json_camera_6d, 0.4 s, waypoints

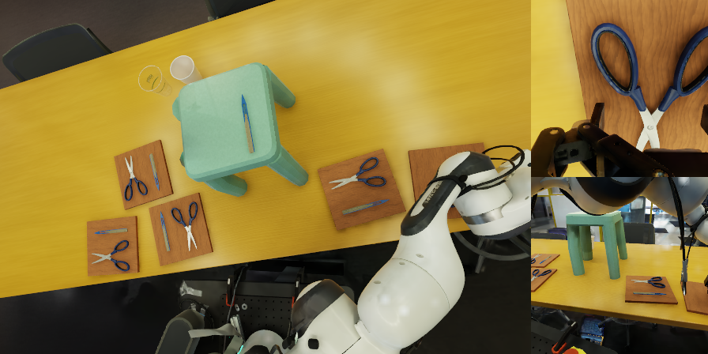R 586 14 835, 21 -3 98, -98 3 21, 84. Camera 965, -22 -11 -97
{"arm": {"position": [0.586, 0.014, 0.835], "rotation": [0.032, 0.999, 0.020, -0.977, 0.027, 0.213], "gripper": 0.084}}

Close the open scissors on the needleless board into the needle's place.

{"arm": {"position": [0.585, 0.015, 0.837], "rotation": [0.026, 1.000, 0.011, -0.976, 0.022, 0.218], "gripper": 0.043}}
